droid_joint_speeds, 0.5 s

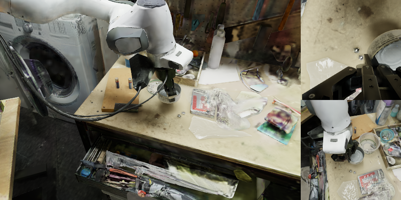R joints -12 37 -5 -76 7 126 -10, 763 -204 86, 22 -3 -98, 17 99 0, 4. Camera 505 -723 617, 24 69 -68, 95 -32 1

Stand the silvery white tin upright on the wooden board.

[0.02, -0.27, 0.17, -0.35, 0.00, 0.06, -0.40, 1.00]
